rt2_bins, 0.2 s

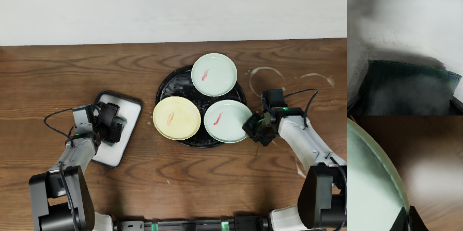R 310 -230 58, 9 15 -98, -71 -69 -17, 4. L 371 260 37, 51 -26 -82, -37 -93 6, 59. Camera 70 56 909, 35 -2 -94, -4 -100 1

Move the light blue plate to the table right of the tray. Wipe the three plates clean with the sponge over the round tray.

0 135 143 146 131 120 127 255 131 117 164 128 125 122 206
